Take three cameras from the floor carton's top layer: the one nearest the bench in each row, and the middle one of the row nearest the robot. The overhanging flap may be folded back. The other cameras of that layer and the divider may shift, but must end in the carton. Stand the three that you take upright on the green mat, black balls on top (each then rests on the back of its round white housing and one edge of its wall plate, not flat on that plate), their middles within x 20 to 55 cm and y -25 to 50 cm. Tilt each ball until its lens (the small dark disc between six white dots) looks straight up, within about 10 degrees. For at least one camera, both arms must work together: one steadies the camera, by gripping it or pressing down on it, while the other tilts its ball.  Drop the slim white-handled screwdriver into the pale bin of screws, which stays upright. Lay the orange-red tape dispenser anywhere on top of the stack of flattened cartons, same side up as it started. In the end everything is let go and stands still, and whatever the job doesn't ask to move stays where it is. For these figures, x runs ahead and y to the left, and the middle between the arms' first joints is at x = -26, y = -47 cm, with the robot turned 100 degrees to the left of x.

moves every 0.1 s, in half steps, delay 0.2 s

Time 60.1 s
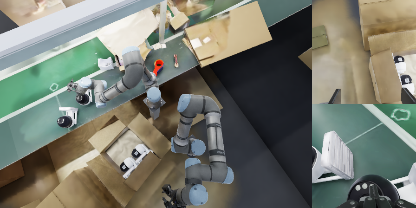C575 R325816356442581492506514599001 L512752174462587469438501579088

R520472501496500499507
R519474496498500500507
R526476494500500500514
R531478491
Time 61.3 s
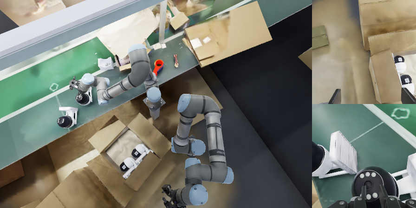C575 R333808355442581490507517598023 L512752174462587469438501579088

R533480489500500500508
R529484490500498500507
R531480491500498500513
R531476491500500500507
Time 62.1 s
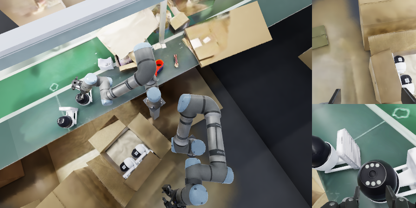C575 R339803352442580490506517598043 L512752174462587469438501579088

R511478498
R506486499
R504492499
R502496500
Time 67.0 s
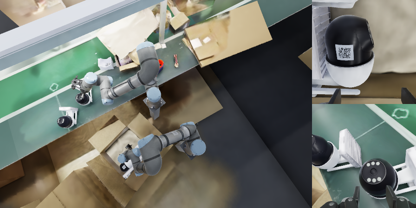C575 R341800352442581490506517598043 L441918243523594526425500566088

L500502502
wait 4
L514486475
L555452414
L618408339498500501500
L612412350
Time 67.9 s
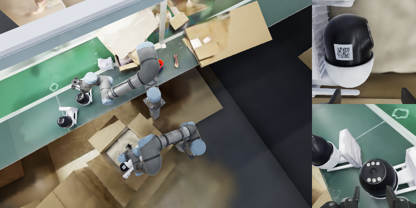C575 R341800352442581490506517598043 L442918242523594526425500566088

L669386316
L637412364
L683398352
L702398367500500498500
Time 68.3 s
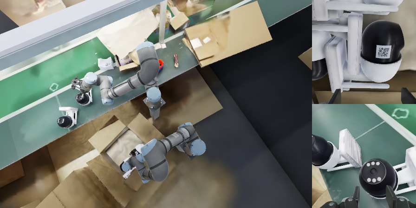C575 R341800352442581490506517598043 L457906222522594526425500566087

L668420398
L500500500500500500500
L500500500
L465518527
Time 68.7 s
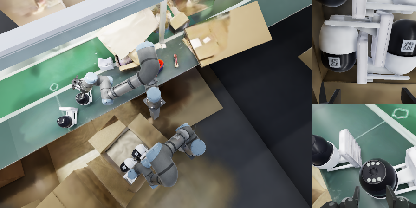C575 R341800352442581490506517598043 L469898211521594525425500566088

L463520526
L475512517
L488508509
L495504505
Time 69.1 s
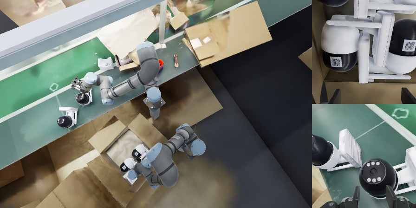C575 R341800352442581490506517598043 L466900214521594525425499566088

hold
hold
hold
hold
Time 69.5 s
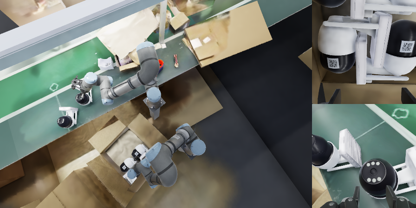C575 R341800352442581490506517598043 L465901214521594525425499566088

L512496495
L521492489
L528488486
L537484482
L540484481
L540484481
L542484479
L544484480
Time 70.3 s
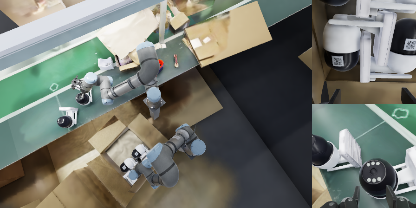C575 R341800352442581490506517598043 L469899212521594525425499566088

L543484481
L541484481
L539484483
L535484482500500498500
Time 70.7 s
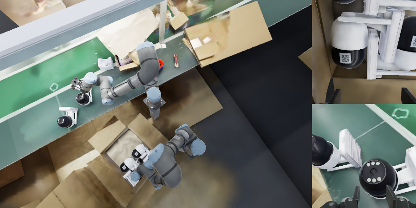C575 R341800352442581490506517598043 L474897210521594525425499566088

L533486483
L530488485
L528488486
L526490488
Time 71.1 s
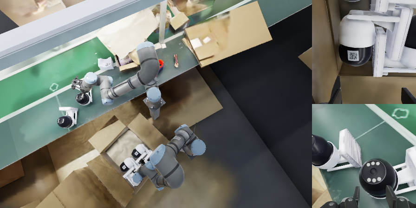C575 R341800352442581490506517598043 L477896208522594525425500566088

L523490489
L521490491
L519490490
L516492492
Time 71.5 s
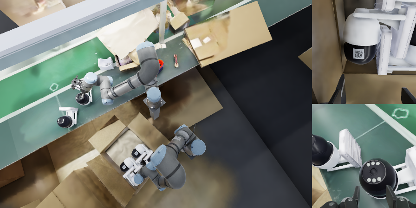C575 R341800352442581490506517598043 L480895207522594526425500566088

L514492491
L514494493
L512494493
L512494495
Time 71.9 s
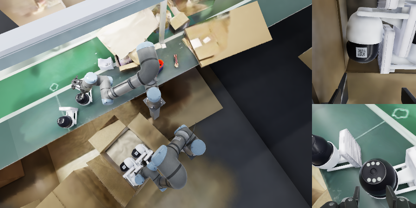C575 R341800352442581490506517598043 L482894206522594526425500566088

L510494494
L510494494
L510494494
L510494494
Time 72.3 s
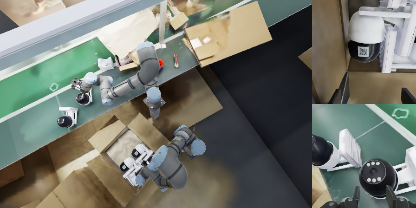C575 R341800352442581490506517598043 L483893205522594526425500566088

L510494494
L510494494
L509494496
L509496496
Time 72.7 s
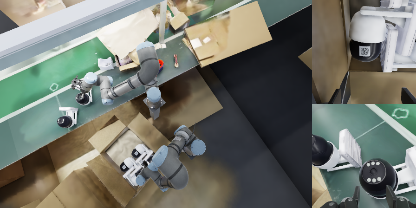C575 R341800352442581490506517598043 L484893205522594526425500566088

L509496496
L509496496
L510496494
L507496496
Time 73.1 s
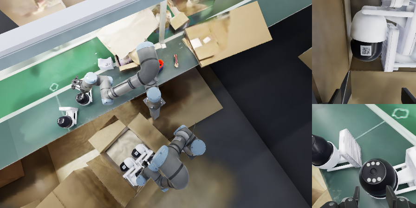C575 R341800352442581490506517598043 L485893204522594526425500566088

L505496495
L503496497
L502496499
hold
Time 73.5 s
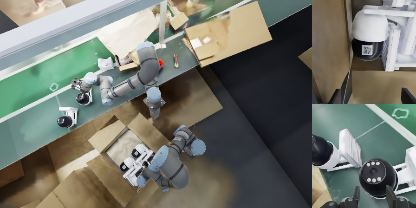C575 R341800352442581490506517598043 L485892204522594526425500566088

hold
hold
hold
hold
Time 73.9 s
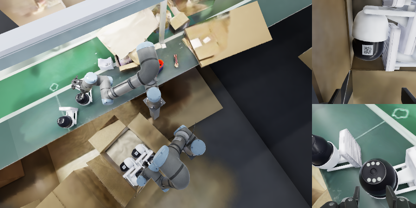C575 R341800352442581490506517598043 L486892204522594526425500566088

hold
L475502519
L431502556
L408502577
L419502571
L442502552
L468502531
L484502517
